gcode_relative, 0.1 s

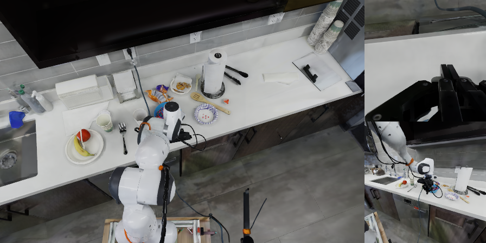R 514 -103 73, -4 0 -100, -19 98 1, 4. Camera -52 -147 1360, 47 -1 -88, -1 -100 0

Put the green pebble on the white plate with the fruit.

G91 G1 X-4.8 Y13.4 Z1.6 A0.3 B0.0 C1.4 S0.0
